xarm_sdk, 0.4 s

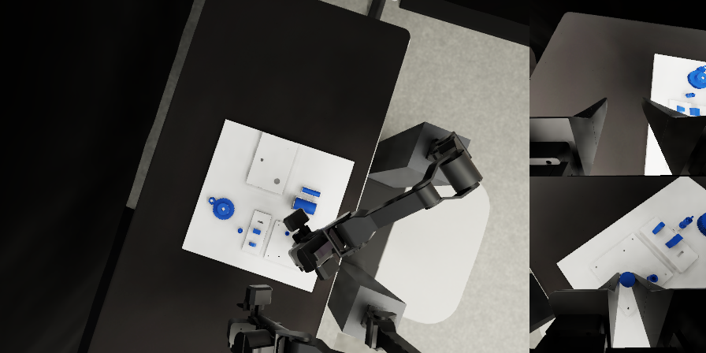R 277 146 50, 31 43 -85, 82 -58 0, 13. L 359 347 136, 55 15 -82, 26 -97 0, 50. Camera 414 40 1196, 2 -4 -100, -93 -38 0
right.set_servo_cartesian([277.4, 145.6, 49.5, 179.7, -31.6, 54.9])
right.set_gripper_position(126)
left.set_servo_cartesian([358.8, 347.2, 135.6, 179.8, -34.9, 15.2])
left.set_gripper_position(490)

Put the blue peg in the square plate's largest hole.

right.set_servo_cartesian([276.0, 148.4, 44.8, 179.6, -31.8, 55.4])
right.set_gripper_position(0)
left.set_servo_cartesian([358.7, 347.2, 135.4, 179.9, -34.9, 15.1])
left.set_gripper_position(491)
